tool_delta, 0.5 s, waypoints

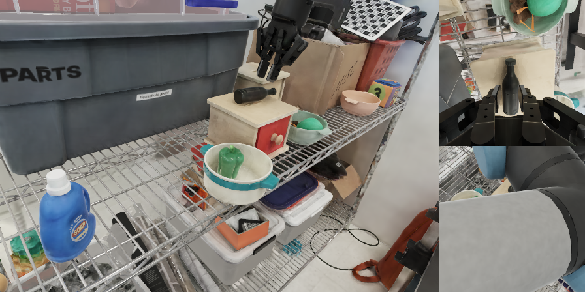R 125 170 629, -23 96 -16, 57 0 -82, 26. Camera 346, 5 51 86, 100 -9 0

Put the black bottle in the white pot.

R521502521500500501501
